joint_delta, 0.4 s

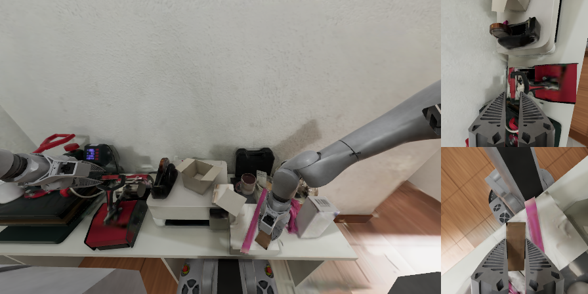R joints 39 -45 -148 -134 6 -27 42, 171 -166 77, -3 2 -100, 63 78 0, 48. L joints 142 55 -74 -129 10 9 -56, 268 527 313, 64 5 -77, -77 -5 -64, 36. Base. Camera -115 25 703, 84 2 -54, 1 -100 -1

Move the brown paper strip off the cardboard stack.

R498501500501500497497522 L501500500500500500501502 B500500500
